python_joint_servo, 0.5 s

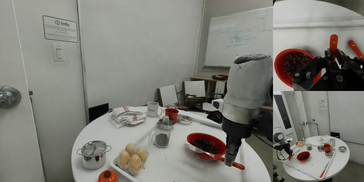R joints 27 25 -10 -145 -11 167 27, 420 114 95, 0 -12 -99, -4 99 -12, 15. Camera 422 612 424, 62 -74 -24, -76 -64 3
arm.servo_j([0.474, 0.433, -0.179, -2.527, -0.187, 2.917, 0.466])
arm.gripper.move(0.015)

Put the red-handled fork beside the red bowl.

arm.servo_j([0.497, 0.608, -0.198, -2.449, -0.207, 3.015, 0.476])
arm.gripper.move(0.000)
